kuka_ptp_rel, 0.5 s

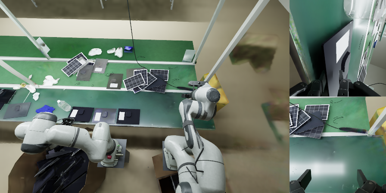R joints -5 -63 -8 -161 -3 126 -9, 347 -347 409, 47 -1 -88, -1 -100 0, 88. L joints 92 38 -8 -119 -53 113 49, 235 703 39, 76 -41 -50, 55 0 83, 28. Camera -132 -33 1265, 47 3 -88, 5 -100 -1

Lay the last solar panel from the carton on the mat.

L: PTP_REL {A1 -1.34, A2 -7.94, A3 3.59, A4 -3.68, A5 5.53, A6 -0.21, A7 -6.79}
L: GRIP(35.8)
